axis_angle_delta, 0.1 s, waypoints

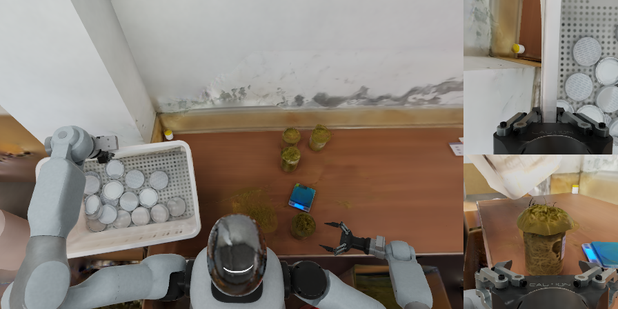R 221 -367 78, 35 87 -34, 93 -37 0, 101. L 422 468 423, 46 10 -88, -87 -16 -47, 17. Camera -104 -5 1273, 52 3 -85, 2 -100 -2

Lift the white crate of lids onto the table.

right position: 0.0 0.0 0.0; rotation: -0.24 0.71 0.66 0.2
left position: 0.5 -6.3 -0.2; rotation: 0.06 -0.12 -0.99 1.9; gripper: 0.0
